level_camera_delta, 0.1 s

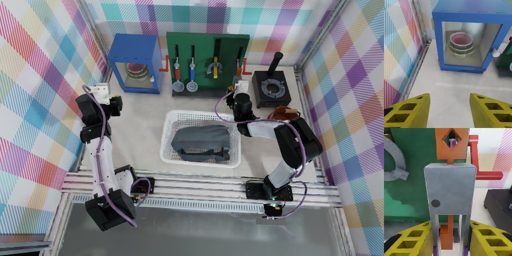R 210 776 612, 2 20 98, 100 -1 -2, 34. L -331 692 496, -4 42 91, 100 0 4, 43. Camera 944, 0 89 46, 100 0 0

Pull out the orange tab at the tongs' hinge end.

R501502503498500499466 L500500500500500500501
